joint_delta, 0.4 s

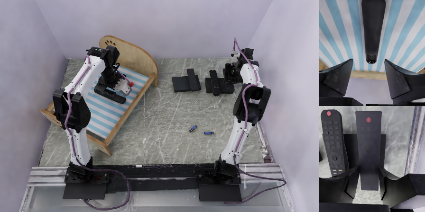R joints -15 129 110 -41 -7 -13, 512 -427 79, 50 -1 -87, -1 -100 0, 41. L joints -15 117 113 -84 0 99, 398 236 165, 5 -1 -100, -91 40 -5, 70. Camera -168 -15 958, 50 -1 -86, 1 -100 2

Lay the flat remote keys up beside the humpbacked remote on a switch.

R500500500500500500459 L502504479502501513499
